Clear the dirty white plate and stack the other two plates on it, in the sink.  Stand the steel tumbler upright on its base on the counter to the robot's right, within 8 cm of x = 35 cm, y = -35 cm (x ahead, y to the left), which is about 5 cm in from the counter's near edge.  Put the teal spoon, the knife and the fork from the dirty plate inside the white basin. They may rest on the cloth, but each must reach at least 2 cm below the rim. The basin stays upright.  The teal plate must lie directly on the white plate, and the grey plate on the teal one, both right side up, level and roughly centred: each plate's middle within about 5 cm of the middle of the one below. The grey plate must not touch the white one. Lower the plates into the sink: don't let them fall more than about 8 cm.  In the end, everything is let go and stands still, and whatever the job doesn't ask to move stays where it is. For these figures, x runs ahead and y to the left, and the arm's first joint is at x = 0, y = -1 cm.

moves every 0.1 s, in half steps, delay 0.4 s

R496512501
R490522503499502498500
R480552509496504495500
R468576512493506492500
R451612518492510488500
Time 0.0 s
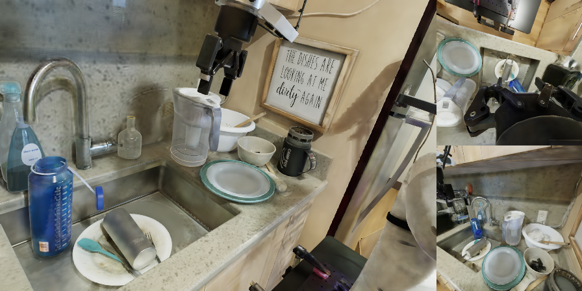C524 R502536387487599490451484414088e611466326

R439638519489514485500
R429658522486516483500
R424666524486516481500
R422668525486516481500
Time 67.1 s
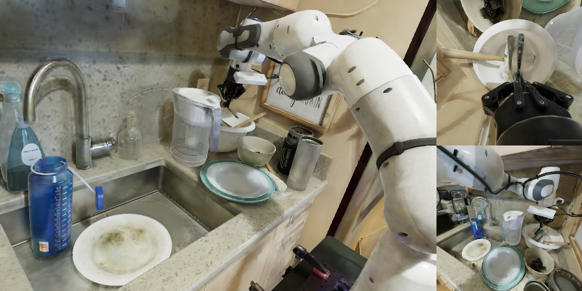C524 R521579530489598519412499452006e562512401

R488550514
R482568523
R481572525
R486568528
R491554526507500502494
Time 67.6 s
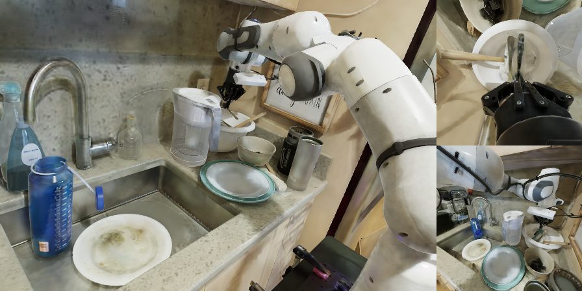C524 R521581530489598518412499452006e562513402

R493540525507500502494
R496520520507500502494
R495506516505500503494
R497496516506500505494
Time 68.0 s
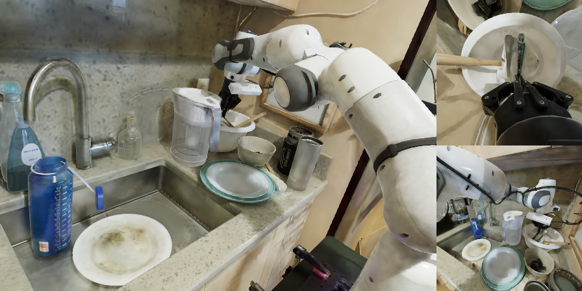C524 R519592530491598517412500452006e561519404

R497494516506500505494
R497494516505500503519
R498496513505500503519
R497498511505500503518
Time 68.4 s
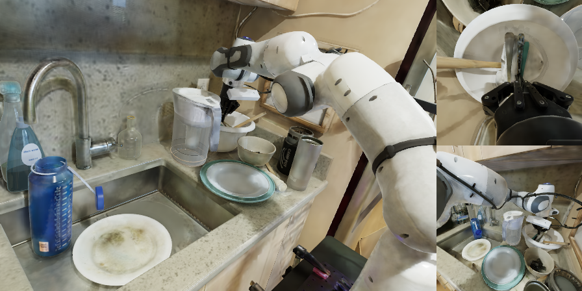C524 R519596531491598517412500452006e561522405

R498502507503500501508
R499504503
hold
hold
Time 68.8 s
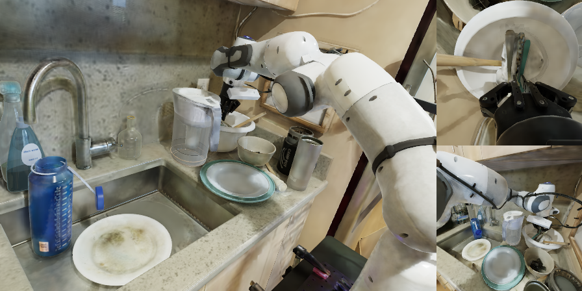C524 R519595532490598519412500452021e561522405

hold
hold
hold
hold
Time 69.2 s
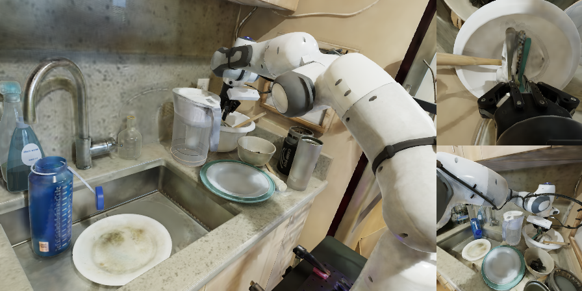C524 R518596533489598519412500452026e561523405

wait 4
R502488499
R502474499
R501444497
R504416492
R521402460
R540396427494500495500
R564422383490500495500
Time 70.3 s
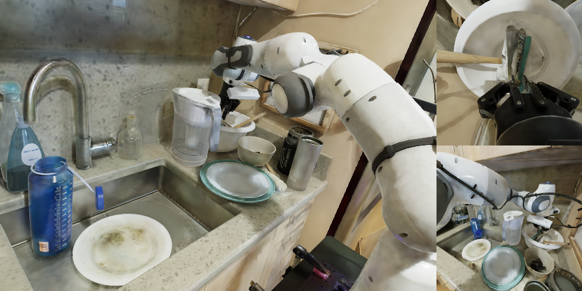C524 R518594534489597520412500452026e562522405

R562452378489498493500
R576480342487496493500
R587500313487494493500
R600508286487492493500
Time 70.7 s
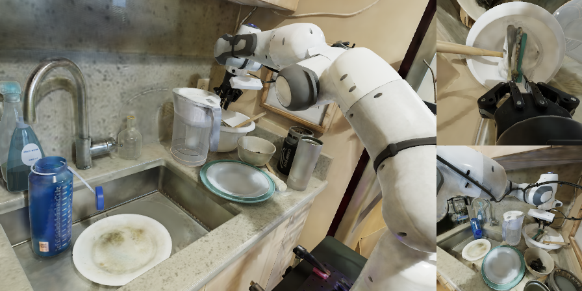C524 R519582533488597522412500452026e562516403

R595512258486492494500
R590526230481492493500
R567546214488490483505
R541552212500488473505
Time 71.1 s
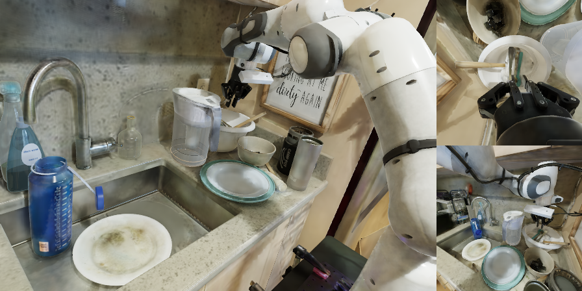C524 R528574519491597521412502453026e564495389

R498548222513486462500
R461536233524484457500
R436530252530482457500
R424526272533482458500
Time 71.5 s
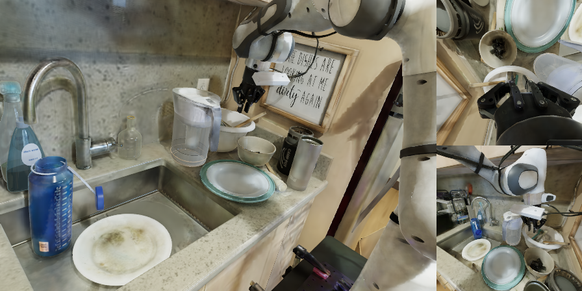C524 R537574495498598518413507450029e570478372

R425526289532484456500
R431524304533486452500
R436530319537486444500
R438538333541484439500
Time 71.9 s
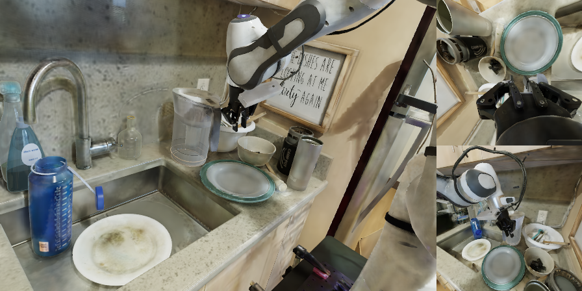C524 R529579462521593531422535448031e579468355

R451574366540484441500
R460606401539486446500
R484626457532490454500
R503634497527494460500
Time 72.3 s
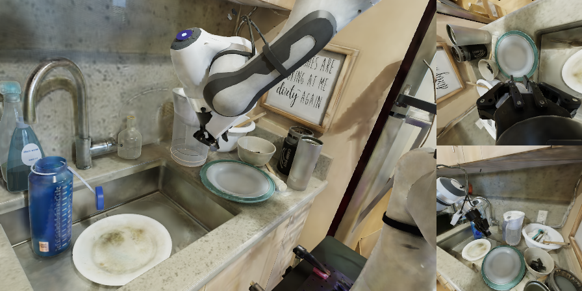C524 R513582429541576550441564451031e573469348

R514616523523496467500
R517594528519496473500
R514562523517496480500
R511538515512496486500
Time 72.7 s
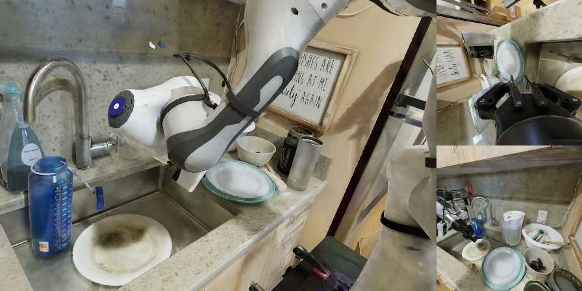C524 R507599415552557563460582459031e555476345

R509512510510496491500
R508494506508496493500
R509484503506496494500
R511482503506496494500
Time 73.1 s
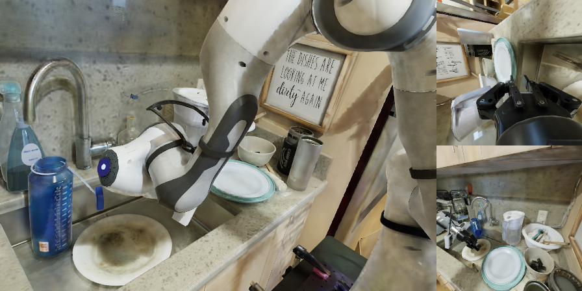C524 R508613418556549567468587463031e542486347

R513484500506496494500
R515484500506496494500
R514488498505498494500
R514494498
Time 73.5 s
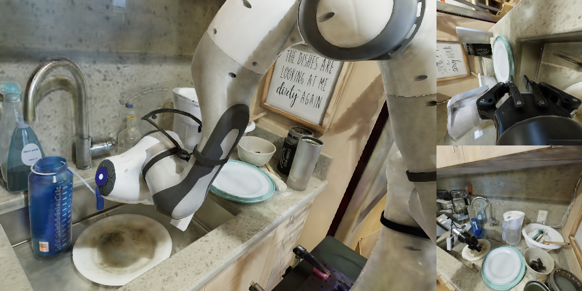C524 R508615419557547568470588464031e539489347

R512496498
R508498499
R504498501
hold
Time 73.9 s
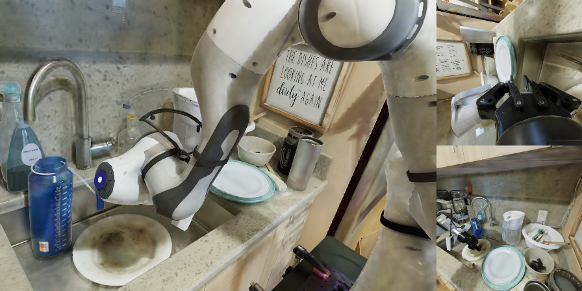C524 R508614419557544569472590466031e538489347

hold
hold
hold
hold
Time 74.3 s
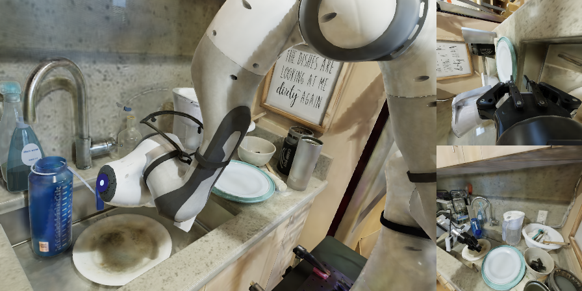C524 R510614419558543570473590467031e538489346

hold
hold
hold
hold
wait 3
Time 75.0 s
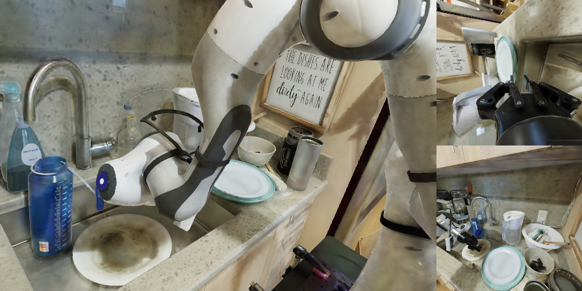C524 R509613419558543570473590467031e539489346

hold
R506506506
R512510513
R524520530
R534528546
R537532551
R534532548
R525530538
R517530532
R513530529
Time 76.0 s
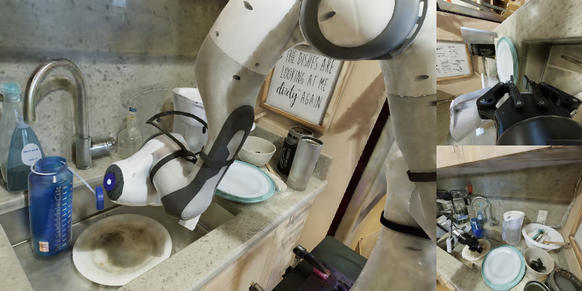C524 R513615422558543569473590466031e539489347

R513530529
R513528527
R511528528
R507524523
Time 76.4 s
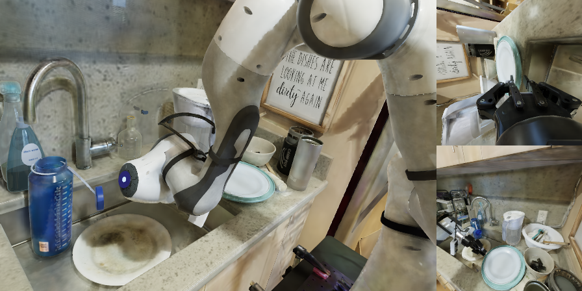C524 R518617427558544569473590466031e540489350

R502520518
R498518513
R497516511
R497516511
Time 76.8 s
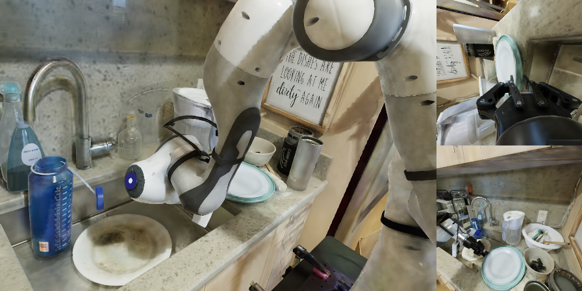C524 R520619430558544569473590466031e539489351

R497516511
R497514509501500502470
R497510509501500502470
R494504508500500500473
R493502504500500500483
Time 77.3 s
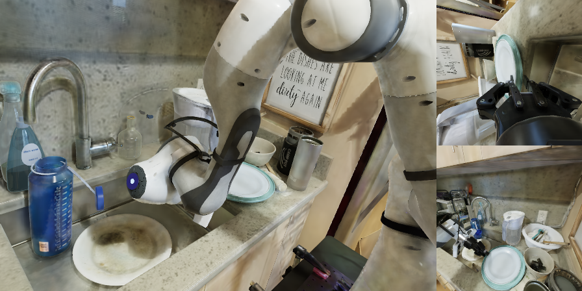C524 R520620430558544569473590466031e539490352

R497500503500500500492
R496498501500500500492
R498498501500500500492
hold
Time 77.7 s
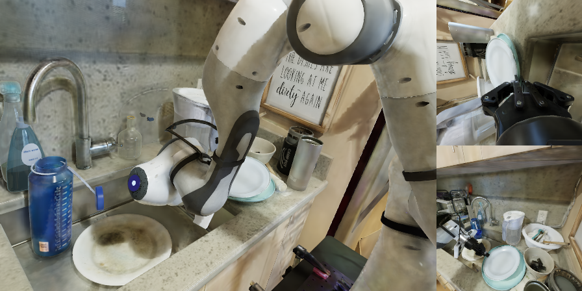C524 R520621431557544569472590466008e538491352

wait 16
R495498491
R491496486
R485496478
R478496471
R480496471
R485496471
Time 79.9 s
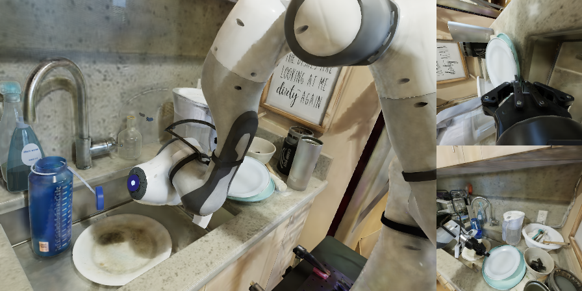C524 R520621432557544569472590466008e538491352

R491498478
R499500484
R503500489
R505500490
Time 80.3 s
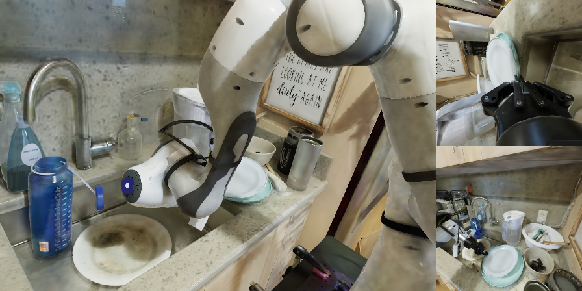C524 R517621429556544570473590466008e537491351

R505500490
R505500490
R505500490499504498538
R506502492499502498538
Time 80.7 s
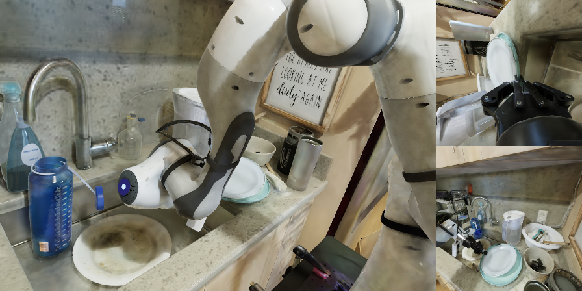C524 R515621428556544571473590466008e537491351

R505500496499502498535
R503502501499500498526
R503500503499500498516
R502500506500498500508
R502500506
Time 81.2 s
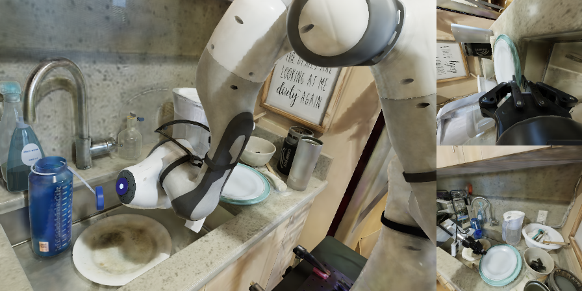C524 R516621427557544569472590466024e537491350

R502500506
hold
hold
hold
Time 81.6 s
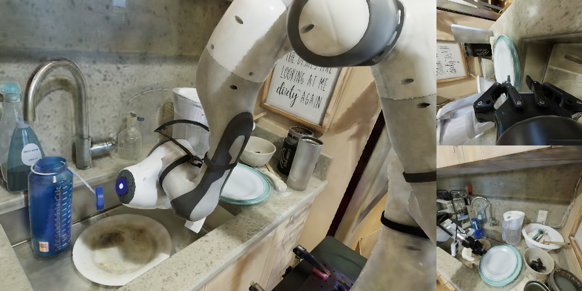C524 R516621426557544569472590466046e537491350

hold
hold
hold
hold
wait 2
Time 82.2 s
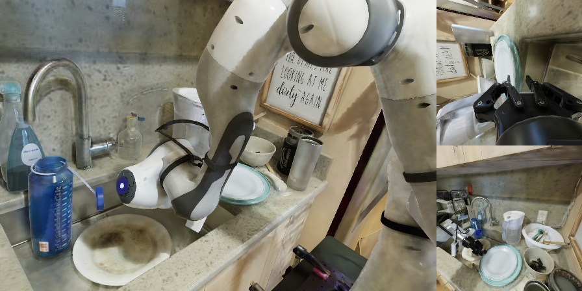C524 R516621427558544569472590466046e537491350

hold
R504502507
R507504515
R511508522
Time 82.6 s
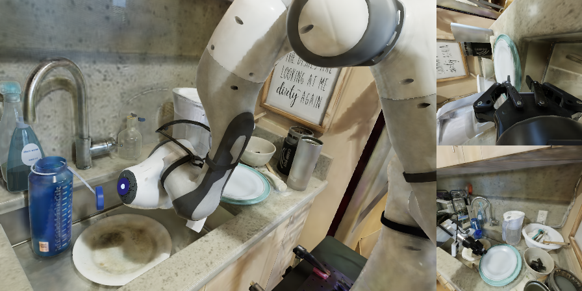C524 R516621427557544570473590466046e537491350

R512510525
R510510518
R506510511
R502510506
R501508504
R501508504
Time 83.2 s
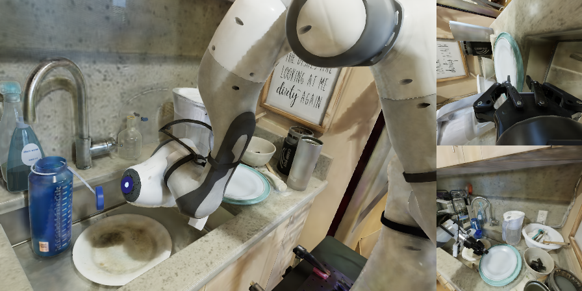C524 R517621430556544570473590466046e537491351

R501508504
R501506504500502500460
R499506503500502500460
R496504501502502499460
R494502500502502499468
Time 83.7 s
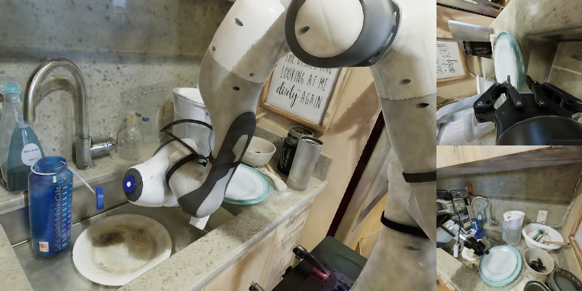C524 R518621430556544570473590466046e537492351

R494500500502500499478
R496498499500500500486
R497500499500500500487
R497500499500500500487
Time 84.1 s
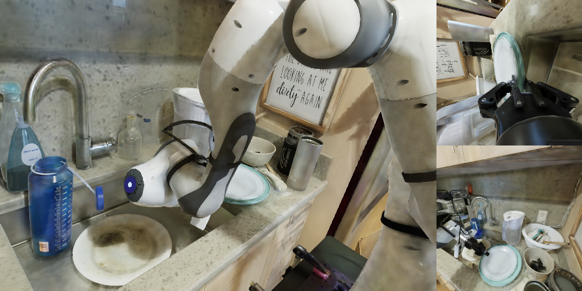C524 R518622431557544569473590466018e537492352

hold
hold
hold
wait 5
R499490496
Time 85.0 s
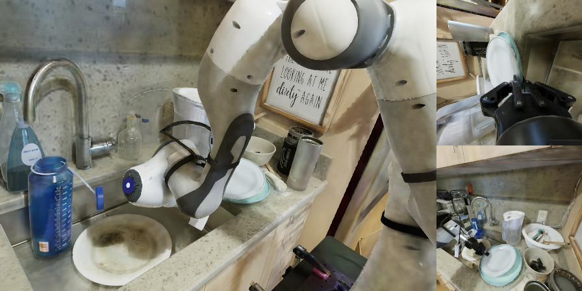C524 R518622431557543570472590466014e537492352

R499478492
R498460488
R497442484
R492432475
R488426468
R471438448496500499490
R456450434493500498491
R435458420495498497491
R418466413497498497492
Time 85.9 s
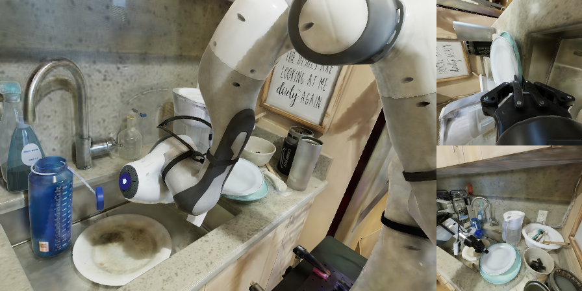C524 R515617430557542571472591468010e538490351

R406472408
R401476412498500494492
R400480416500500494492
R400480423500500494492
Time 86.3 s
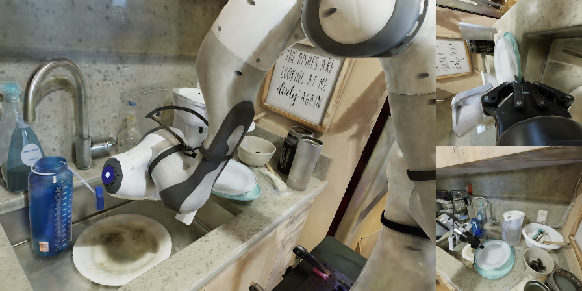C524 R507612422555545571471590466009e539488348

R403480426501500491492
R404480428501500491492
R415480439501502491492
R429480447501502491492
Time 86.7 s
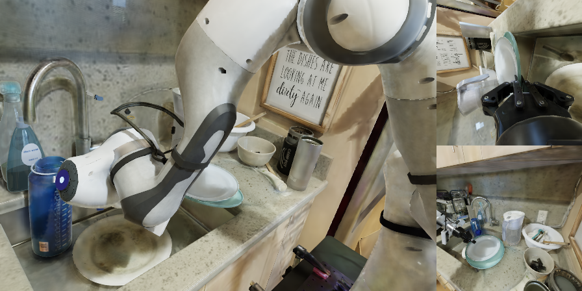C524 R491611407552547571470588464009e536491342

R449480464501502491492
R466476477503502491492
R484474490505504490492
R497472497506504492492
